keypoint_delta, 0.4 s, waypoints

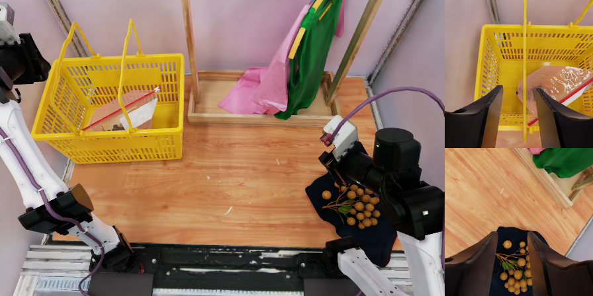R 243 638 349, -41 52 74, 70 -34 63, 35. L -443 522 538, -4 41 91, 100 -1 5, 41. Camera 971, -1 86 51, 100 1 0

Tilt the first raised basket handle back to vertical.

R500500500497501497503498503 L505500479496498501505498502
